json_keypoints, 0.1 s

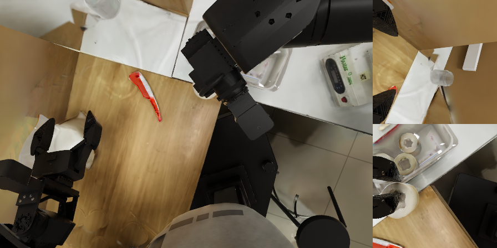R 323 -119 130, 0 0 -100, -29 96 0, 18. L 367 221 197, 79 -13 -60, -17 -99 -1, 92. Camera 281 -103 700, -6 15 -99, -35 -93 -12
{"right": {"points": [322.9, -119.0, 249.8, 328.5, -137.3, 129.8, 317.2, -100.5, 129.8]}, "left": {"points": [272.6, 236.8, 269.8, 357.6, 165.8, 197.1, 376.5, 276.6, 197.7]}}

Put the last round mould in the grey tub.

{"right": {"points": [326.0, -132.6, 250.0, 329.3, -141.9, 130.0, 322.6, -123.1, 130.0]}}
